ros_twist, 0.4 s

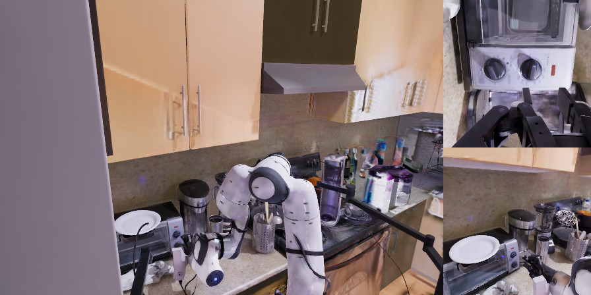R 552 174 158, 98 -13 -17, 17 -3 99, 36. Camera -437 655 926, 79 -56 -27, -58 -82 0

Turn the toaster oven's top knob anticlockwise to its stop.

finished: true
